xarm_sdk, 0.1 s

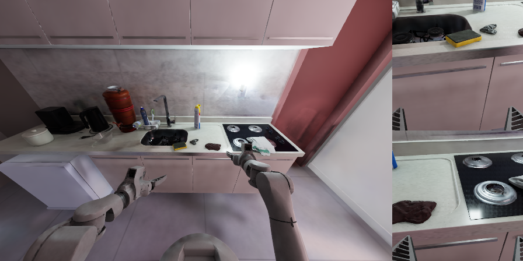R 588 -249 130, 84 -12 -53, -14 -99 -1, 119. L 440 257 110, 81 -14 -57, -17 -99 0, 119. Base. Camera 53 26 660, 84 -1 -54, 0 -100 0
right.set_servo_cartesian([588.5, -249.4, 130.0, -179.4, -58.2, -8.6])
right.set_gripper_position(843)
left.set_servo_cartesian([439.6, 256.5, 109.9, -179.7, -54.9, -10.0])
left.set_gripper_position(840)
base.move(0.0, 0.0, 0.0)

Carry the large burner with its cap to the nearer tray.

right.set_servo_cartesian([588.5, -249.5, 130.0, -179.5, -58.2, -8.6])
left.set_servo_cartesian([439.6, 256.7, 109.9, -179.7, -54.9, -10.0])
base.move(9.7, 1.7, 0.2)
